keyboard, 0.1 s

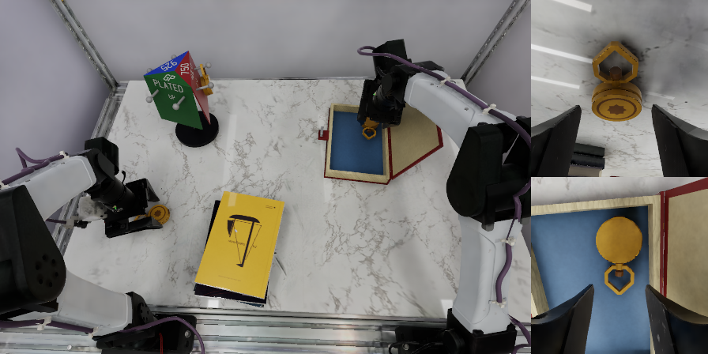R 262 642 521, 12 86 49, 97 0 -23, 52. L -313 680 280, 0 100 0, -28 0 96, 72. Camera 704, -4 87 48, 100 5 0

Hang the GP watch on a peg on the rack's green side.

R> x1 L> f1 s1
